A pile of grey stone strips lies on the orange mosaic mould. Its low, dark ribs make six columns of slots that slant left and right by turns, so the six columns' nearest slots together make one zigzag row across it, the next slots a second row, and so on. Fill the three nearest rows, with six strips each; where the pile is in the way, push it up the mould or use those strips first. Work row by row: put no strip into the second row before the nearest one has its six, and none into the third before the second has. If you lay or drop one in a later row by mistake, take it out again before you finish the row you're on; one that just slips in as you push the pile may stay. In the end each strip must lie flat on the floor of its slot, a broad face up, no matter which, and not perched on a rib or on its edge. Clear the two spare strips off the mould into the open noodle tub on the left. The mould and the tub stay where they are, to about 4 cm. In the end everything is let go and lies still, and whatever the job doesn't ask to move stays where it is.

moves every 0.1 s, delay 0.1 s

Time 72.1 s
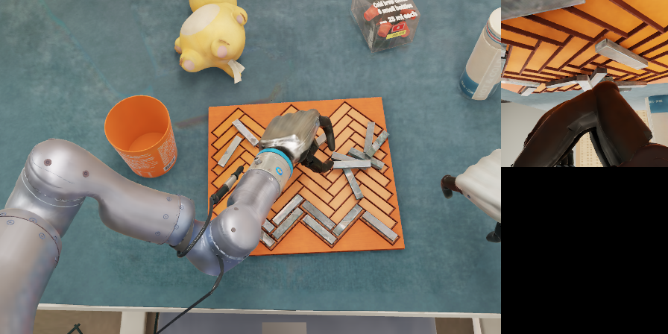C563 R568691324472594480440499580073e612587277 L519700355578561489516497599020e442621309

hold
hold
L504503500501500506500
L508506499502500511500
L512508497501500510500
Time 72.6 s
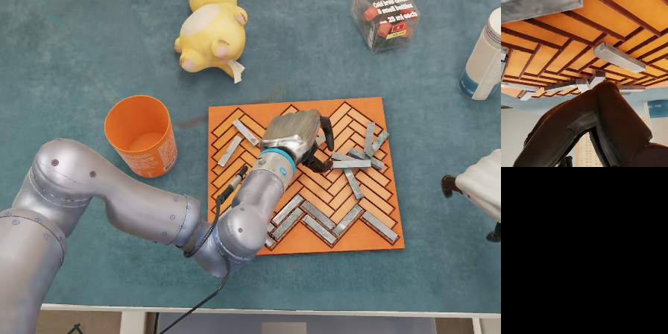C563 R568691324472594480440499580073e612587277 L519701355574566490516497599020e444621309

L509512498501500509500
L505512499501500505500
L503510499500500502500
L501508500e511498499
